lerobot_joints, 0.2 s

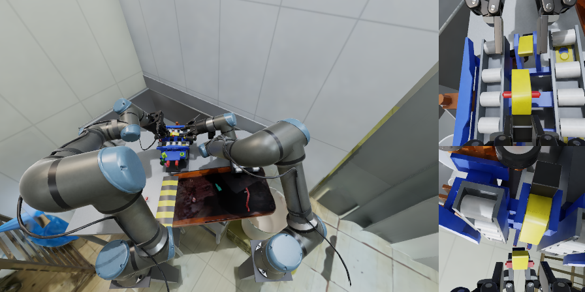R joints -60 -128 -96 7 138 135, 616 126 215, 9 90 -43, -97 -2 -24, 40. L joints -73 -101 -105 -55 61 106, 617 214 202, 24 -45 -86, -97 -3 -26, 21. Camera -92 -51 951, 63 -4 -77, -4 -100 2
{"right_j1.pos": -59.9, "right_j2.pos": -127.8, "right_j3.pos": -95.8, "right_j4.pos": 7.1, "right_j5.pos": 137.7, "right_j6.pos": 135.5, "right_grip.pos": 46, "left_j1.pos": -73.1, "left_j2.pos": -101.3, "left_j3.pos": -105.3, "left_j4.pos": -54.9, "left_j5.pos": 61.0, "left_j6.pos": 105.9, "left_grip.pos": 24}

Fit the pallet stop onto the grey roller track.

{"right_j1.pos": -60.6, "right_j2.pos": -127.0, "right_j3.pos": -96.5, "right_j4.pos": 6.4, "right_j5.pos": 138.2, "right_j6.pos": 134.7, "right_grip.pos": 46, "left_j1.pos": -73.1, "left_j2.pos": -101.3, "left_j3.pos": -105.3, "left_j4.pos": -54.9, "left_j5.pos": 61.0, "left_j6.pos": 105.9, "left_grip.pos": 0}
